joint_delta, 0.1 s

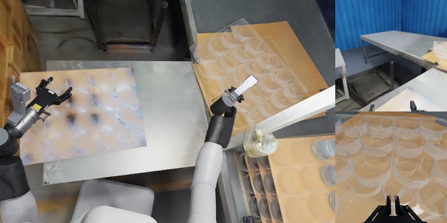R joints 53 10 -2 -41 26 30 -40, 723 -439 168, 65 -55 -52, -65 -76 0, 6. L joints 6 13 -31 -127 -6 47 -44, 467 324 287, 93 -26 -25, -27 -96 -1, 70. Camera 148 48 1087, 37 -15 -92, 18 -96 23

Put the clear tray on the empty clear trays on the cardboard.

R517501499550495470508494
